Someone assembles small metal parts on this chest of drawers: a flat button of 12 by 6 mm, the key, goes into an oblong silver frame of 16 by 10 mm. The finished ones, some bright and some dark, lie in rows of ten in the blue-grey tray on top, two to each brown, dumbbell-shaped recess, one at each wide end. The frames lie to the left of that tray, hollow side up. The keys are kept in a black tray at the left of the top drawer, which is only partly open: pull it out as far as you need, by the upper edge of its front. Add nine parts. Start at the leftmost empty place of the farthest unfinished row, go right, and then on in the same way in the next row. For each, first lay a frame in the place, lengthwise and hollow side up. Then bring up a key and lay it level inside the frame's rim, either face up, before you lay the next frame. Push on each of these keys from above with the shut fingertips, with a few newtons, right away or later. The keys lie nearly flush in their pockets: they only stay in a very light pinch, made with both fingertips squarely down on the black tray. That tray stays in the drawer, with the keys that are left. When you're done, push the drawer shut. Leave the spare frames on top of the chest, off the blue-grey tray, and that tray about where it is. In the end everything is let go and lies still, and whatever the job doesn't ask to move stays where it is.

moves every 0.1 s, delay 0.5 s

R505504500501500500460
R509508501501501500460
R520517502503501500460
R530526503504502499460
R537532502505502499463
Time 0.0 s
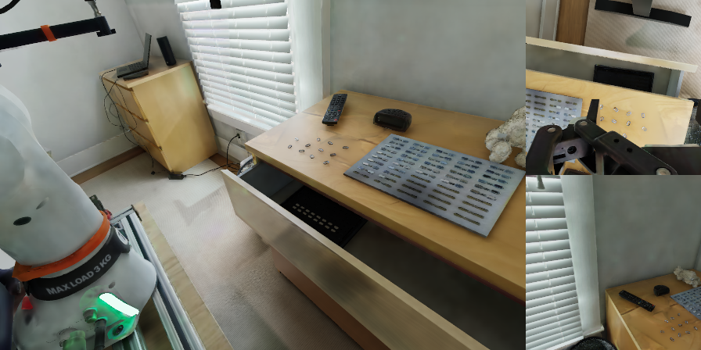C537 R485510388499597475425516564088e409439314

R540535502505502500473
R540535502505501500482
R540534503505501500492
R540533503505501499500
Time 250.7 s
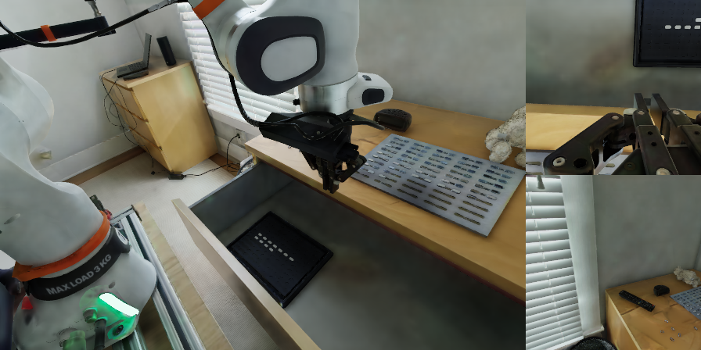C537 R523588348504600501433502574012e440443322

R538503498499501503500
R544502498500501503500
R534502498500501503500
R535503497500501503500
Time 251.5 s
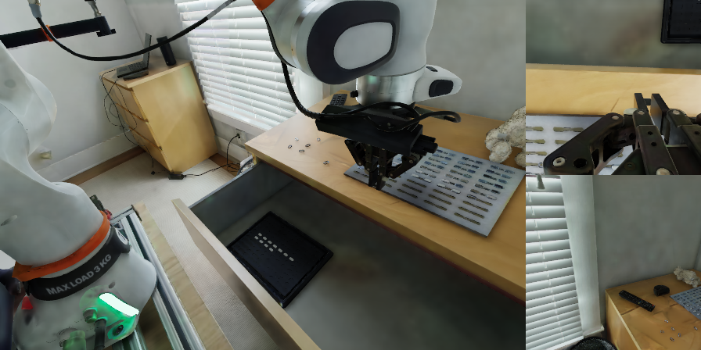C537 R543589346503600501434501575012e453449323

R539503498500500503500
R545502498500501503500
R535502499500501503500
R537503499499501503500
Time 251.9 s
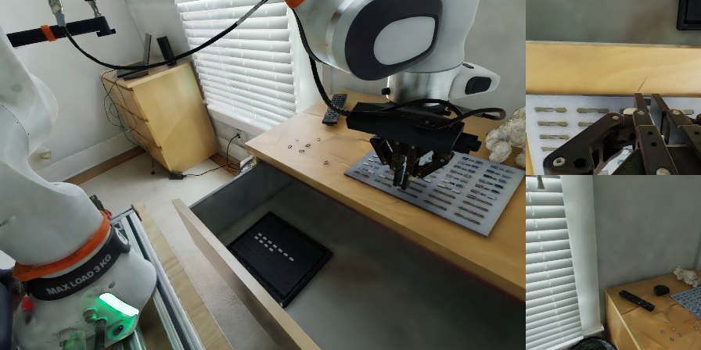C537 R556589344503600501434502575012e461454324

R537503499499501503500
R539502499499501503500
R533502499500500503500
R528507500500500503500
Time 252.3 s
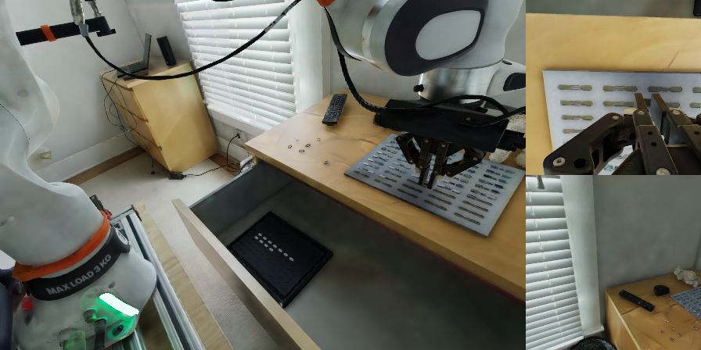C537 R567589343503600501434501575011e467459324

R522510500500500503500
R518512502
R515511502
R512508503
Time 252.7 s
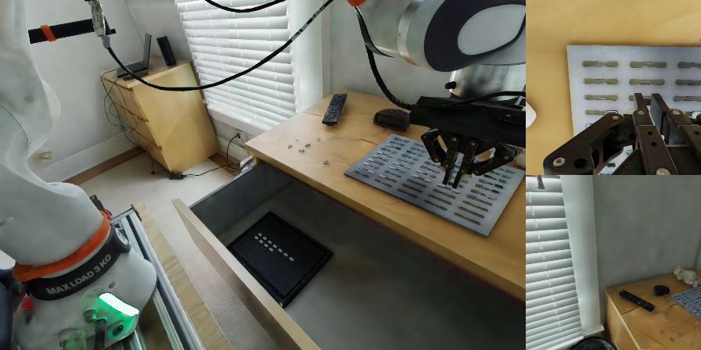C537 R577590342502600500434501575011e473465324

R509505503
R506504502
R504504502
R503506502
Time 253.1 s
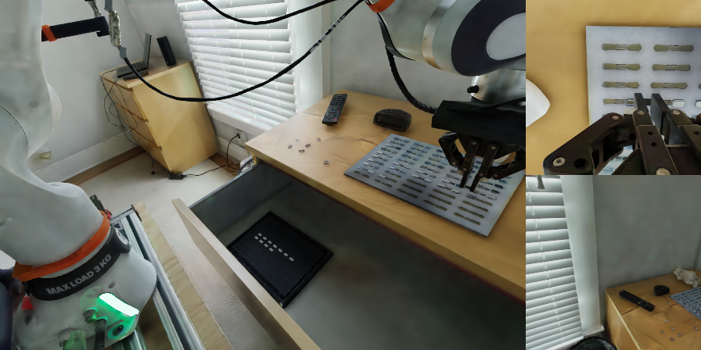C537 R583593341502600500434501575011e478471324

R503507502
R502505502
R501502502
R500499502
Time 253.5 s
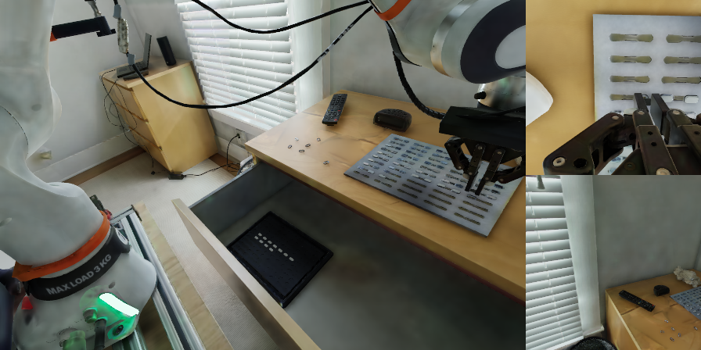C537 R585596341502600500434501575011e480474325

R499498502
R499497502
R499499502
hold
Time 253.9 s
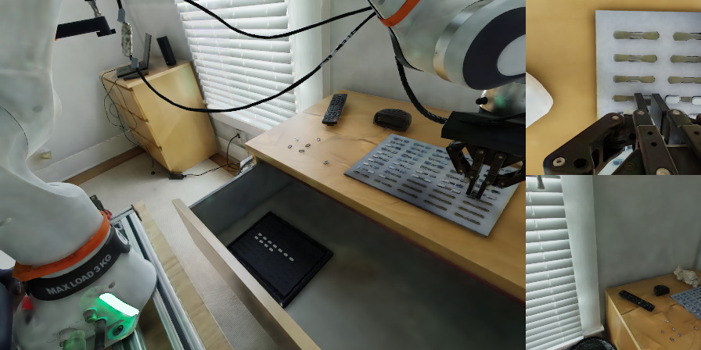C537 R586598341501600500434501575011e482476325

hold
hold
hold
hold
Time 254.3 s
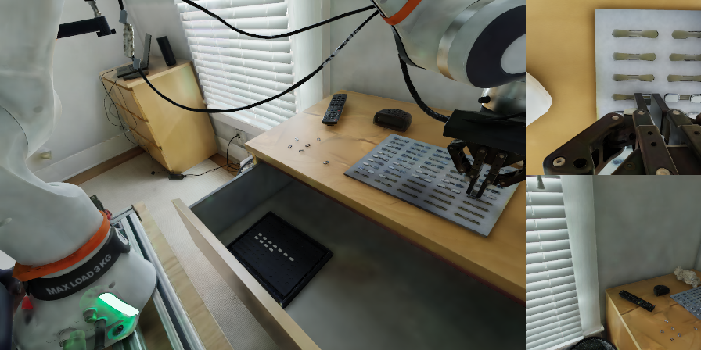C537 R586597342500600501434499575011e482476325

hold
hold
hold
hold
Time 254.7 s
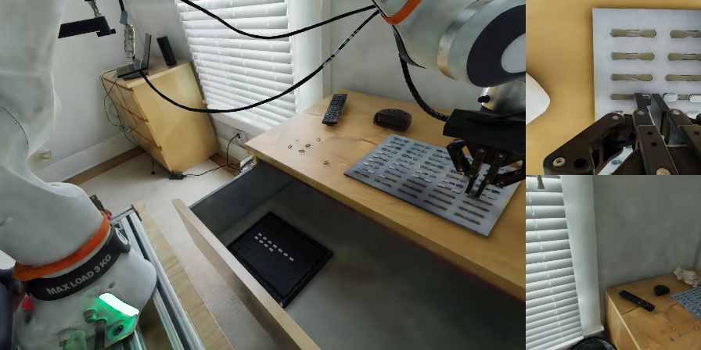C537 R586598342499600501434499575011e482476325

hold
R500501500
R500503500
R500504500
R500506500
R500505500
R501504500
R501503500
R502502500
R502501500
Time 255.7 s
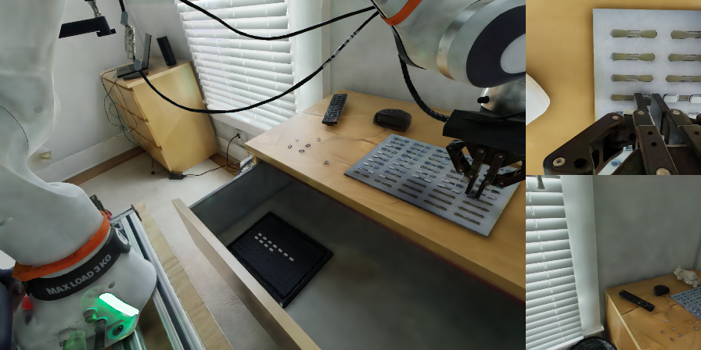C537 R586598342499600500434499575011e482477325

R502501500
R502501500
R502501500
R502501500
